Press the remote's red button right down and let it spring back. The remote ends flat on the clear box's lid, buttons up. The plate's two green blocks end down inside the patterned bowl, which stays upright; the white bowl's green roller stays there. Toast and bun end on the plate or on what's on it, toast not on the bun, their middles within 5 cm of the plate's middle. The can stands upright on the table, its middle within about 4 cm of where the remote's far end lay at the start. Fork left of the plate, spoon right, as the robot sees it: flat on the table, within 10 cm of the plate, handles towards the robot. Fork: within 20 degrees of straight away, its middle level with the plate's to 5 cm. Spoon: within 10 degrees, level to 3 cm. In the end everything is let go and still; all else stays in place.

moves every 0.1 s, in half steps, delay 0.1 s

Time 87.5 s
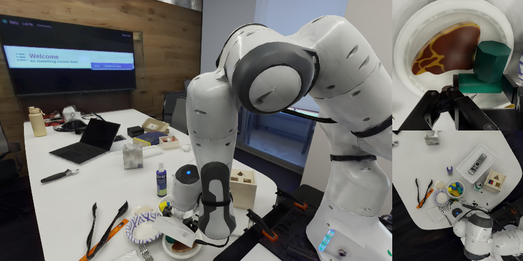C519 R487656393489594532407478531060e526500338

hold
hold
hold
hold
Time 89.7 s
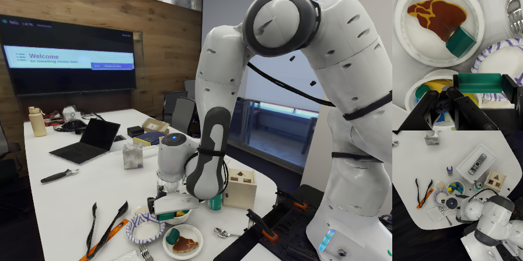C519 R474637391489598517406495466060e537481360

R433478516493444492490
R433480516494444491490
R433480518495444493490
R430484520495444493490
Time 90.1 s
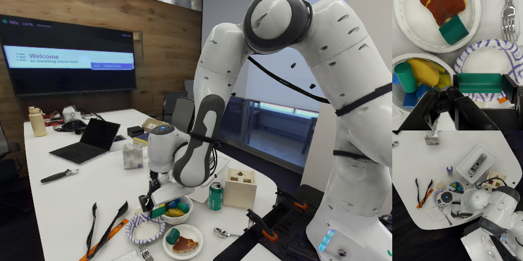C519 R467634392491599510419499441060e540480370

R430490520495446493490
R430504520495448493490
R428518521495448493490
R434538521493448492490
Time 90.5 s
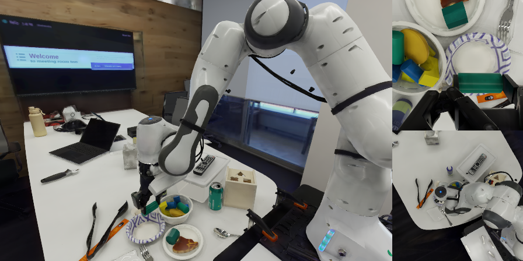C519 R460630392495600505438501422060e542482377

R438554522493448492490
R448570522493454494490
R457582521495460497490
R465592521496474499490
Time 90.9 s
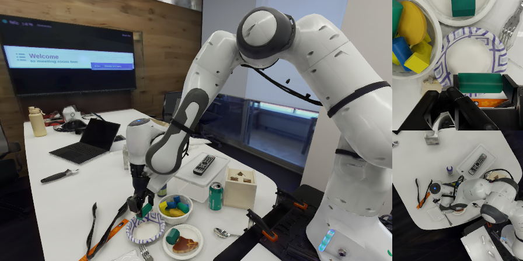C519 R456634392501600501460501408060e540488382

R469592520498486502490
R471584520499494504490
R471560520501498506490
R470550524503498507490
